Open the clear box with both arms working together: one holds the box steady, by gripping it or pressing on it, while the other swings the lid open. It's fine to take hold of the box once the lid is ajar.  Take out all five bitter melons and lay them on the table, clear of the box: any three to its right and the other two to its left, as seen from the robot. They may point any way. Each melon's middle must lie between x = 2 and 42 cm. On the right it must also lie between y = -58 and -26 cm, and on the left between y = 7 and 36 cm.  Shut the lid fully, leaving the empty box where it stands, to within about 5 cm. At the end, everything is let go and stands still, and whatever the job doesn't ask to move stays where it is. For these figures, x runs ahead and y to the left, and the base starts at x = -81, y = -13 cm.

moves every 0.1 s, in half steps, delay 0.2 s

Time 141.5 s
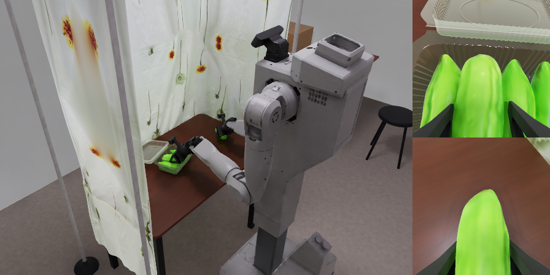C534 R524823738471570565592502540046e625776635 L453815659434569530539497592054e553776554 E500560

R500496500 L502506496
L503506497
L503506497
L503506497
R500496500 L502506496
L502506496
L503506494
L503506497
L503506497
L504506496
L504506496
L503506497
R500496500 L502506496
L502506496
L503506497
L504506496
L502506496
L503506497
R500496500499500499527 L503506497499500499476
R500496500499500499527 L503508497499500499476
R504464499506500503521 L504506496500502497483
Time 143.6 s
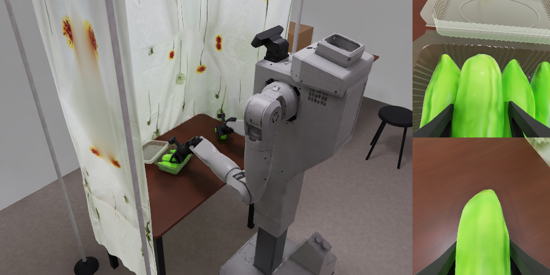C534 R524823738471570565592502540048e625776635 L453815659435569530539497592051e553776554 E500560

R507434499511500506500 L504506496500502497483
R491414476515492508500 L504476496500502503483
R479416451515486505500 L506446495502500509490
R451452420508478500500 L492426461505500514490
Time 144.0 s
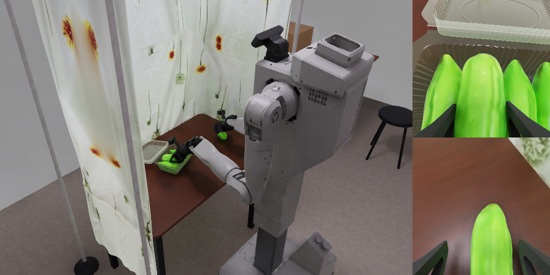C534 R523814738468566568591503540071e626776634 L453815658435569530539496592048e553776554 E500560

R427486404500474497500e494498479 L472418434506502519490
R415506396496472496500e481498482 L453452393501502516490
R412500399496472498500 L444486372497502511490
R412496402496470498500 L448504371497502508490
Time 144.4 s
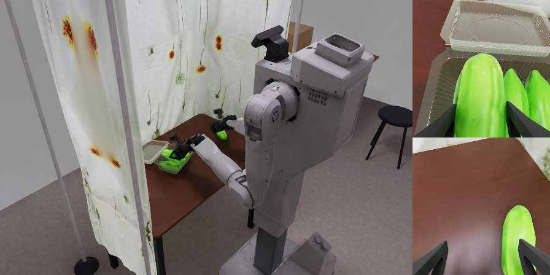C534 R514806723458562566585500553071e629776632 L452804652431563535541495591048e554777546 E500560

R414492410497472497500 L454506376497504506490
R414494410499472496500 L454508382496504501490
R410494406497472497500 L452512383496504498490
R410494403497470497500 L452518383494504497490
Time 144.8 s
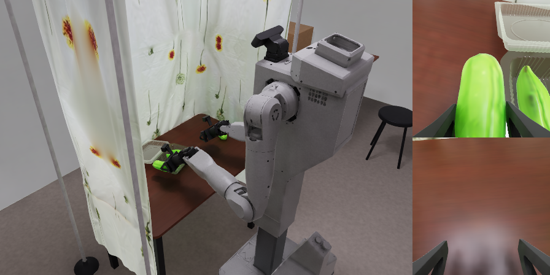C534 R497807703447564555572500569071e625777631 L443806628430562535543497590048e551775526 E500560

R412494407497472497500 L455520386493504495490
R412494407497472497500 L461518399493504495490
R412492407497472497500 L466514417493504495490
R422492419499476499500 L477508442494502497490
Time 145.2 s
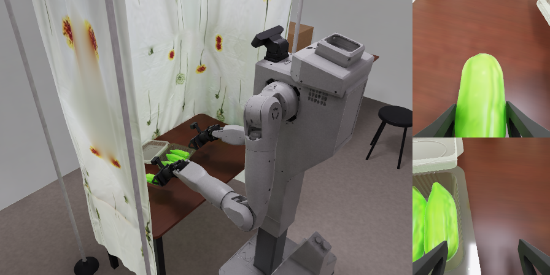C534 R479808683438567542556500583071e618776633 L434811606433565535545497590048e547772511 E500560

R433492434499480499500 L486502464
R455494457500486497500e469488523 L492496486
R470494473500490497500e478490526 L496492498
R486494491 L496488501
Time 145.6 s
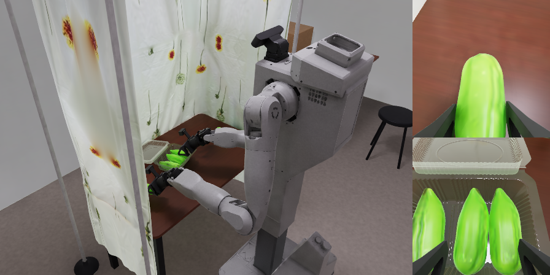C534 R465807667433568530542501591071e609775634 L430814595435568534545499589048e544769503 E500560

R500498506 L496488501e489492491
R504500504 L496488501e490492490
R503500503 L494488500
L496490498
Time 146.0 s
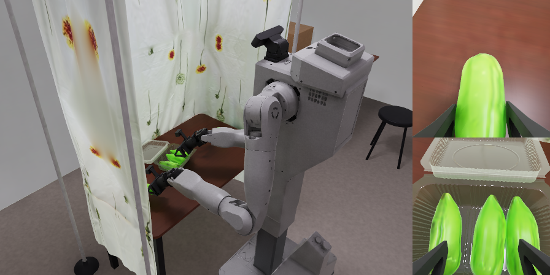C534 R461806664432568527538501593071e606774637 L430814596436568535546498589048e544769503 E500560

L497492500
L497492500
L499492501
L500494500
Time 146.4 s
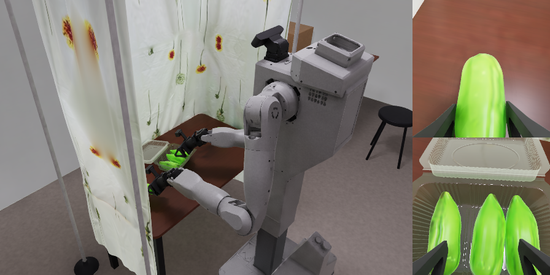C534 R461806664432568527538501592071e606774637 L430814596435568534546499589048e543768502 E500560

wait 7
R500496500
hold
hold
R500496500
hold
R500496500
R500496500
hold
R500496500
R496508501499506499485 L501504501
R491520502497514494485 L501512501499502499490
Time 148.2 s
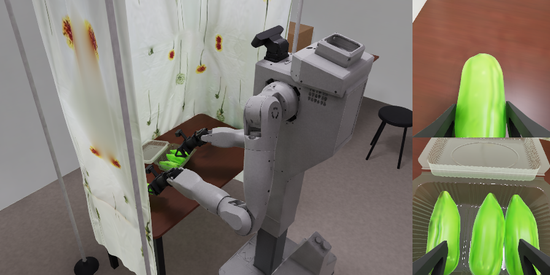C534 R461807664432568527538501592071e606774636 L429814596435568534546499589048e543768502 E500560

R487530504496518493492 L500518503
R475528488495514494500e458488481 L500522500497500497490
R476534489495508494500e463486501 L496518501499500496490
R480538499496504493500 L496516504
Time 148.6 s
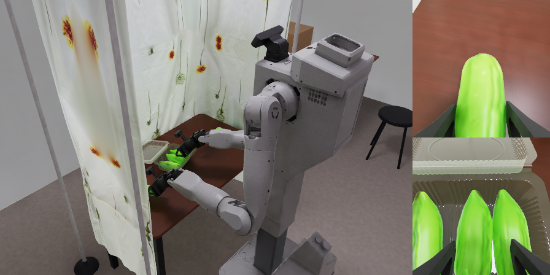C534 R461812668439572534548499588055e602773634 L430816595436569534546499589048e543768502 E500560

R484526515497504494500 L498516504
R487522509 L503514506497502497490e487494498
R489514500e489490526 L503510503e487492495
R490508498499500499500e492490529 L499506501
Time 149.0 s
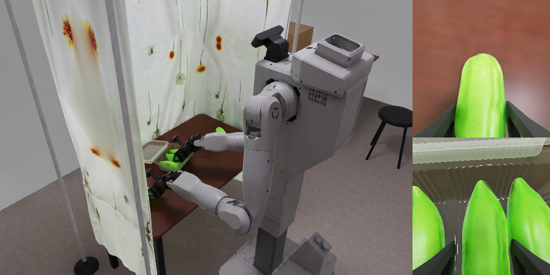C534 R458820667443575533550500586055e596772634 L429820595436570533546499589048e542768503 E500560

R494504500 L499506499
R500500506
L501504499
L503504497
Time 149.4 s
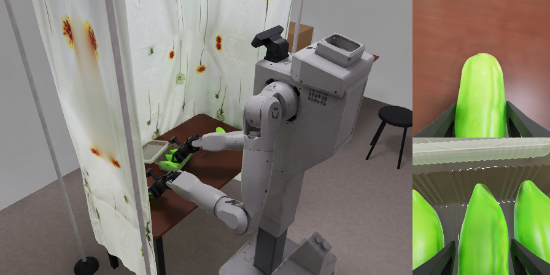C534 R456821667444576533550500586055e594771637 L429820596437570534547499589048e540768503 E500560

L503504497
R500498497
L503502497
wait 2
R499496499
R500496500
R500496500
R500496500
R499496499
R500494500
R500494500
hold
R500498500500500500475 L500498500501500499525
R500498500500500500475 L501500499501500499525
R500496500500500500482 L501466499504498507520
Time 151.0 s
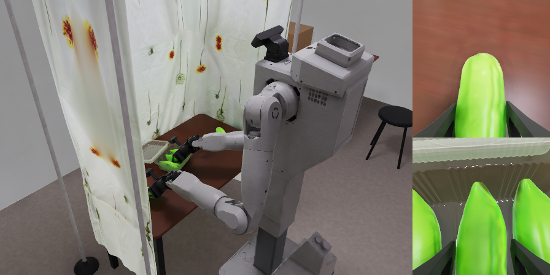C534 R457822667444576533550500586052e595771637 L429821596437570533547500588050e540768502 E500560

R500494500500500500482e502494520 L500424506508498514500
R500466503501500504482e512496527 L510398523513500518500
R504438507504498507490 L518394535515498519500
R510402523508502512490 L534428572514498509500
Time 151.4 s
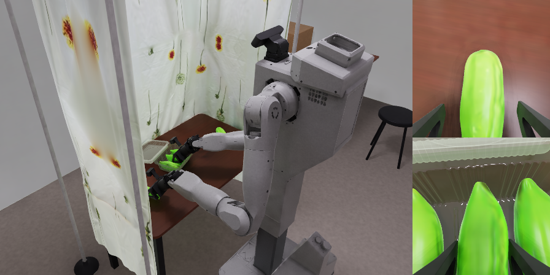C534 R457822666444576532550501586049e595771638 L431816595435568534547500589072e543768501 E500560

R516382529509504516490 L545466605513498499500
R543420558507512513490 L549484624513500493500
R569470583504522507490 L539478622513498496500
R591508601504528502490 L532478615510496496500
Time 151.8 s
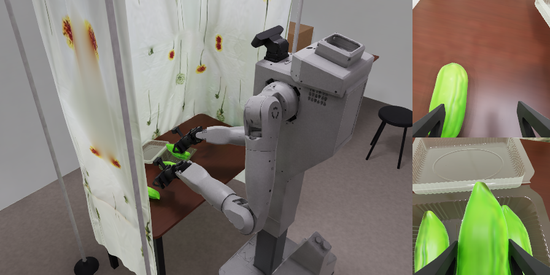C534 R458803670438569536551501586049e601772642 L439808609433564538546496589072e548770506 E500560

R591516596503526503490 L535480615512496495500
R583512590500524503490 L539480619512498495500
R580512592499526501490e535504479 L539480616512496495500
R578518594497526497490e522504471 L536480616512496495500
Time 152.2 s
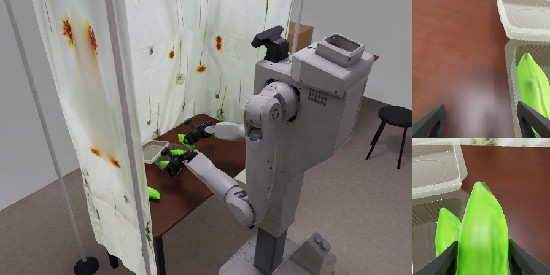C534 R475803690443567549565500576049e611774643 L448808630436566540544489589072e551775523 E500560

R579524588495526494490 L538480618512496495500
R571530574490524495490 L539480619512496495500
R570528582490524495490 L538480618512496495500
R565524579493522495490 L530478603511496498500
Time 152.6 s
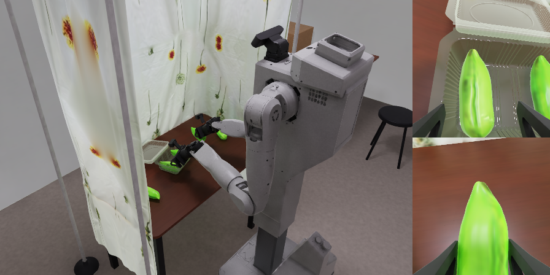C534 R491807710455568557578500562049e617775641 L458809651439567542543483589072e555777540 E500560

R554518564496518496490e492498486 L523478587511496498500
R535510544497512497490e488498481 L512480557507496499500
R520508522496510498490 L503482538504496499500
R499504496 L496480520
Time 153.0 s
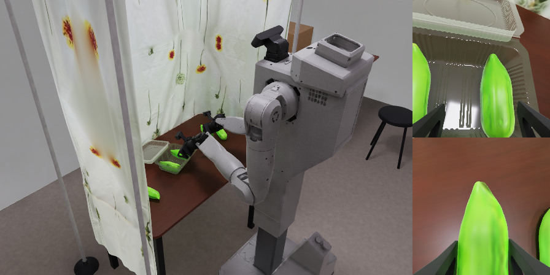C534 R504812727466572561587499550049e617775641 L466808669441567545541477588072e557776554 E500560

R495498494 L493482510e490496501
R497496497 L490480504e489498497
R499496499 L490482504
R497494500 L486482499
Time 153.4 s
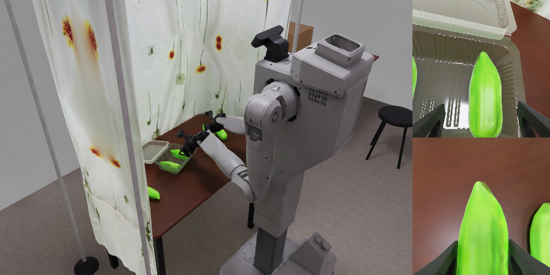C534 R505813727467573560588500548049e616775639 L467808673442568545540476588072e558776557 E500560

R499496499 L486482499
R497494500 L490486501
R500496500 L496488501
R500496500 L497492500
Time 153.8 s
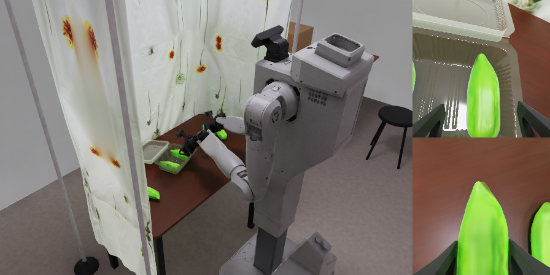C534 R505813727467573560588500548049e616775639 L467808673441567545540476588072e557776557 E500560

L500494500
hold
R500496500
R500496500
R500496500
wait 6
R500496500
hold
hold
hold
hold
R500504500 L496510504499502499486
R500512500 L493524510499504496486
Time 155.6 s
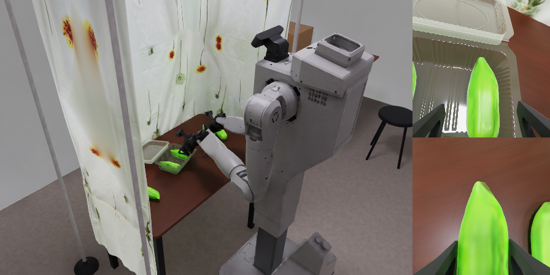C534 R505813727467573560588500548049e616775639 L466807673441567545540475588072e557776557 E500560

R501518501497500500490 L488538514496504493493
R501520501 L487540515495504491500
R499520501496500498490 L488540519496504490500
R499520501e485496489 L491540522498504491500e465492516
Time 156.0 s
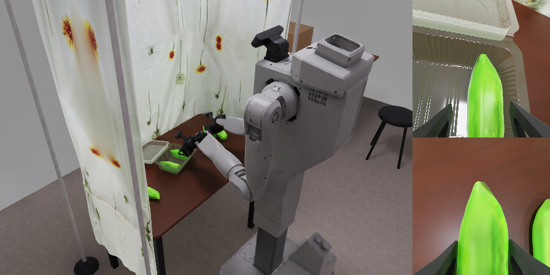C534 R506816727468574559588500548049e616775639 L464812674443569544540476588057e554776559 E500560

R499516501e485496489 L492534518497502494500e467494511
R496510498499500499490 L492526512499502496500
R499508499 L494518505
R500504500 L500516506499502496500
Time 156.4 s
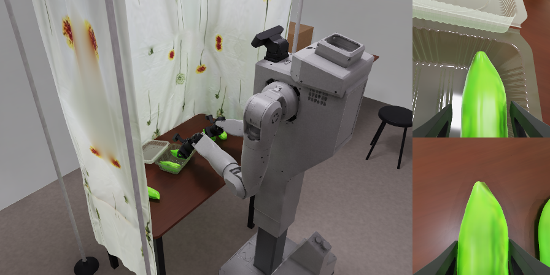C534 R506821727469576558588500547049e614775638 L462819678447573544541476588057e549775562 E500560

L500506506
R499496501 L501500504
R499496501 L501498504
R499496501 L503498503
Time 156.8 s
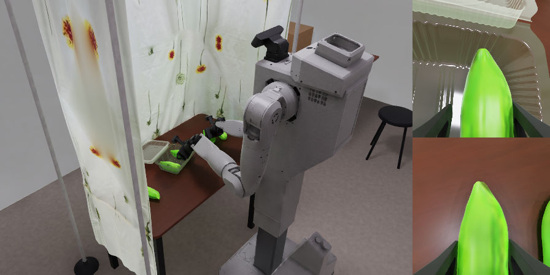C534 R506822727469576557588500547049e614775637 L462822678449574544540476588058e548775563 E500560

R499496501
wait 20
R500496500499500499525 L500498500500500500473
R500496500499500499525 L500498500500500500473
R503464497506500503520 L499498499500498500484
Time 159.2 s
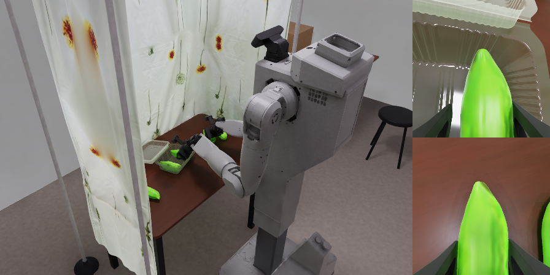C534 R506822727469576557588500548050e614775637 L462822678449574544541476588052e547775563 E500560

R507432496512500508500 L500496500500498500484
R493412471514492512500 L497466494501498504484e494498484
R480420443509486513500 L495434488502498509490e498500477
R455458411498476510500e515502467 L487396471505498514490
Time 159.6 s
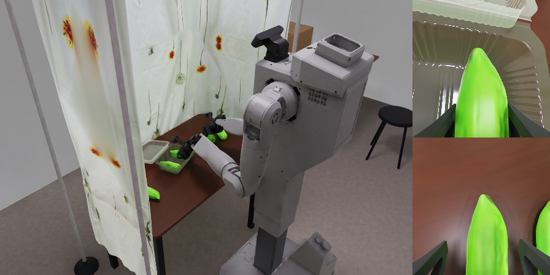C534 R504813726465572560588502548071e615775636 L462822678449574544540476588047e547775562 E500560

R436488393490472510500e501500472 L478382452505494517490
R422504384487470509500 L467422414501500516490
R420504381487468509500 L459468385495506513490
R426500394488470508500 L450502361491506511490e492502385
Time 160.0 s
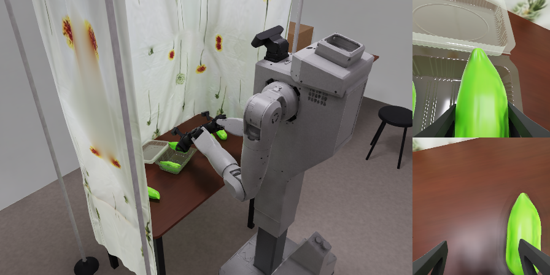C534 R495806710450569553578508562071e618776632 L460803674443568546541475588047e548776556 E500560

R428500395488470508500 L449508354490506510490e492496382
R422496398487470509500 L460504368491508508490
R421496394487470509500 L465500377491510508490
R421496394488472508500 L455514372488508505490
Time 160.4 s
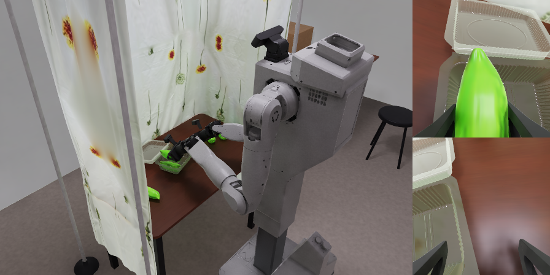C534 R479807686436569534562519576071e616776631 L451803648440566545546482587047e546776536 E500560

R421496394488470508500e464488523 L453524369484508504490
R430494410490474510500e465488527 L465538394483508499490e458466405
R440492433491480508500 L474542415485508495490e458468425
R463494466496488504500 L482530446490506495490
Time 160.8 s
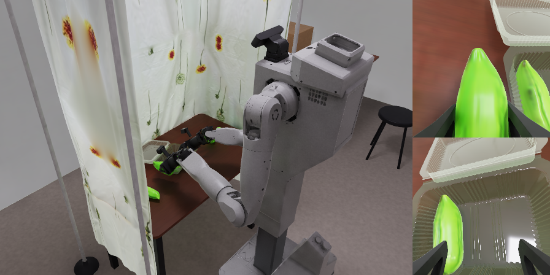C534 R463808662426566512542531586071e610775633 L442807625441568544552490585047e541773516 E500560

R476498474497492503500 L483518461490504498490
R488496484 L494506481
R497498494e499494514 Le489490488
Re502494514 L501494501
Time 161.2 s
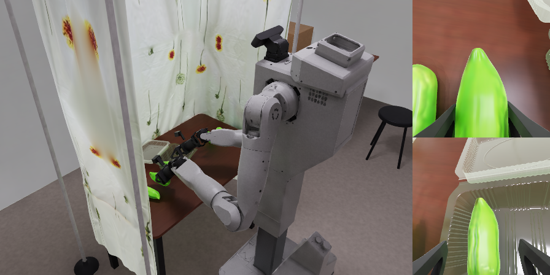C534 R456807655423564504533535588071e605774635 L439813614445573540554494584047e536769507 E500560

R500496500 L499492501
R503498506 L494490500
R503498506 L494492500
R501498504 L496492498
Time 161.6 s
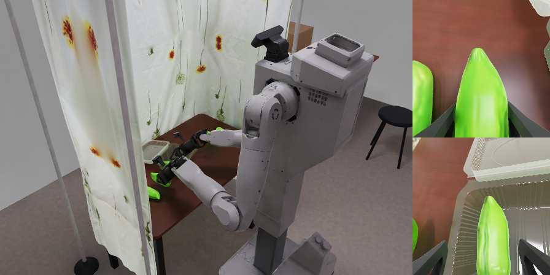C534 R455807652423563502532536588071e605774636 L440814615447574541555494583047e535768506 E500560

R501496504 L497494500
R501496501 L499496499
L500496500
R500496500 L500496500
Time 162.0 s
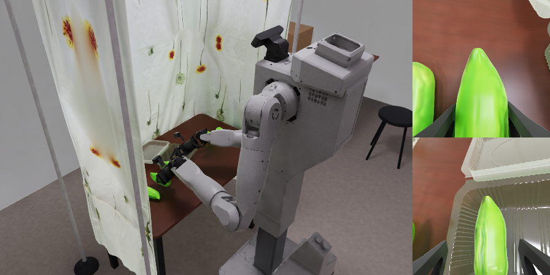C534 R455807653423564503532535588071e605774636 L440814615446573541555494583047e534768506 E500560

hold
hold
R500496500
R499496499
R500496500
R500496500
R499496499 L500496500
hold
R500496500
R500496500 L500496500
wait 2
R500496500
R500496500
R494510500505498493489 L500504500
R490524501509498489489 L500512500500500497490
R484532504512498486493 L499520501
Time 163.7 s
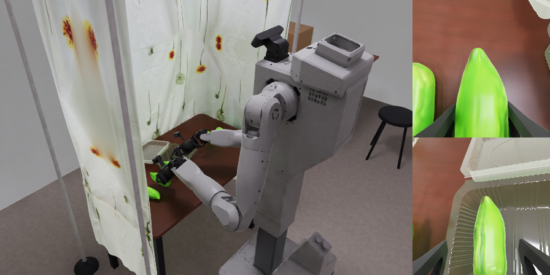C534 R455808653423564503532535588069e604773637 L440813615446573541555494583047e534768506 E500560

R480534496511498485500 L499524501499500496490
R476536492505496487500e462484518 L501524504499500496490e478490496
R476534492500496492500e465482521 L501522504499500496490e475488496
R480526499 L497518500497502497490
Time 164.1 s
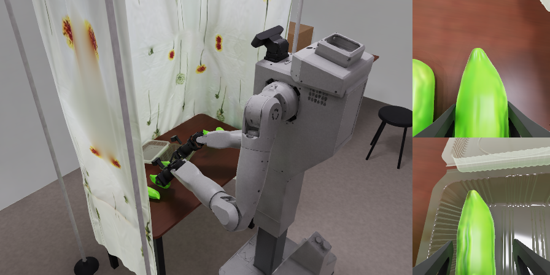C534 R453816654430571507535526590060e600772638 L439817615446574540554494584047e533768506 E500560

R487524507502500496500 L490512495
R490518498 L496508501500500497490
R493510498500500497500 L500506503
R493498493e492492512 L503502503e489492497
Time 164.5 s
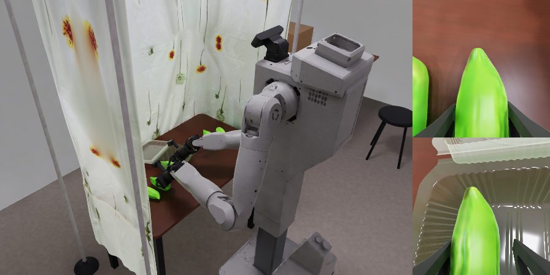C534 R451822654433574506535524591060e595770641 L439821614448576539555495584047e530767505 E500560

R493494493e497492514 L504502504e489492497
R496494498
R501498507 L496496498
R503500506 L497496500
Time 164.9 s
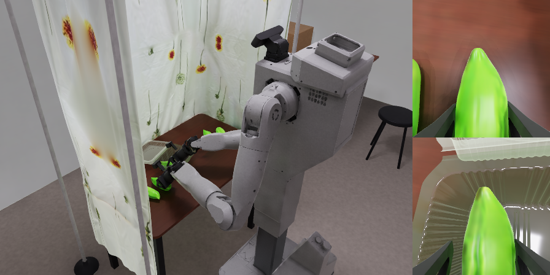C534 R449822651433574504533525591060e593769642 L440822615449576540555493583047e529767505 E500560

R503498503
hold
hold
hold
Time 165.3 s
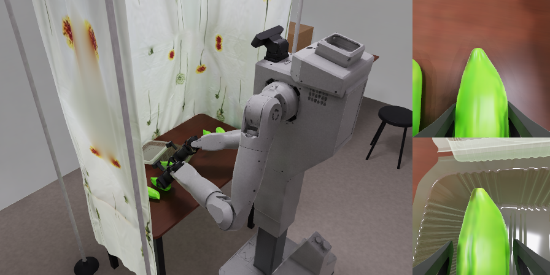C534 R449823652433574505534525591060e593769642 L440822615449576540555493583047e529767505 E500560

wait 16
R500498500500500500470 L500496500500500500515
R500498500500500500470 L500496500500500500515
R500496500500500500483 L503474497501500499513
R500496500500500500485 L504452496503500497500
R501468507500502503485e509496519 L507424496507500496500e493484474
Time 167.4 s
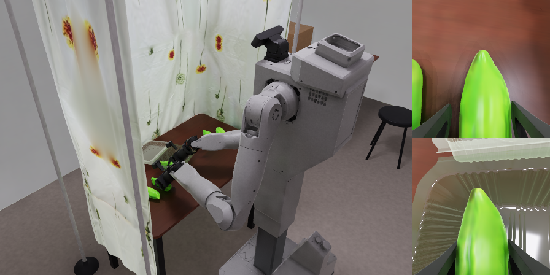C534 R449823652433574505534525591046e593769642 L439822615449576540555493583060e529767505 E500560

R504438516501502507485e520498525 L512414495509500495500e488480470
R510404532507504513490 L494426508516500488500
R515386540508506514490 L475442526525496483500
R538418565508518509490 L463472545531496480500
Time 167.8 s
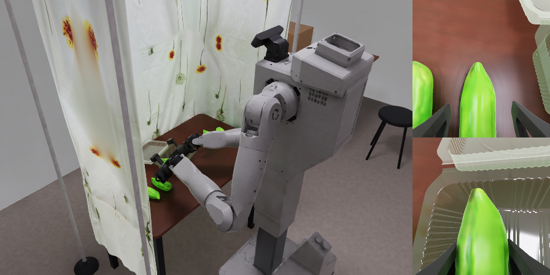C534 R450816654431572507535525591046e596770645 L440808615452576544553485583061e527765502 E500560

R560466586508526503490 L464488558533496480500e463498534
R575504597509532498490 L462500559533494477500e458496534
R578514597509532498490 L455496552532496479500
R571508598509532498490 L446492547531494480500
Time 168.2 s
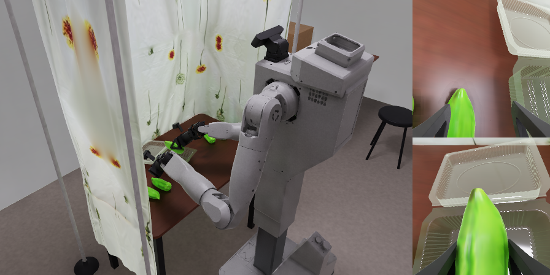C534 R456801670429566522546521586046e603771646 L433804623461571558546461579061e523766508 E500560

R568502598509530498490 L450492552532494479500
R568506598506530495490 L461496561533494477500
R568510600505530493490 L461498561533494477500e471498557
R565522600502528490490 L458498558532494479500e467496555
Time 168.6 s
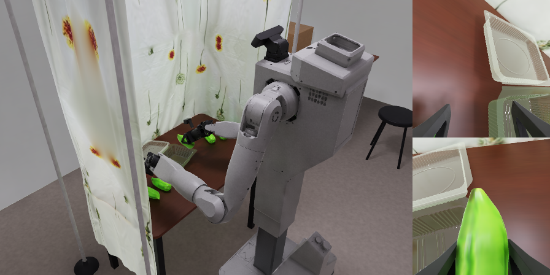C534 R471804691438567541565514574046e611773646 L423803632468562572536438570061e517767516 E500560

R561532596498526486490e489498483 L452498555531494480500
R547548568495518486490e480498475 L451514553531494480500
R528556537492512488490 L462532562532496479500
R500556492489502494490 L479550552525498483500
